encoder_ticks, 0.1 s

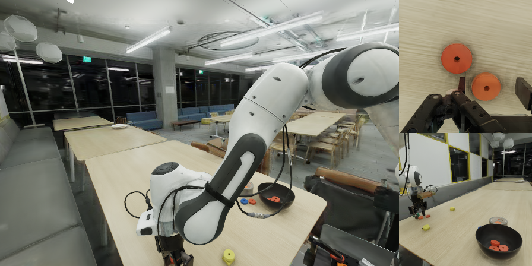R joints 24 35 12 -112 -13 145 -53, 493 354 18, -1 -2 -100, -99 -12 2, 61. Camera 168 558 547, 70 -68 -24, -70 -72 -1
2316,2441,2183,771,1900,3693,1444,61

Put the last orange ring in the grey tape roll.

2315,2450,2185,774,1896,3710,1432,60
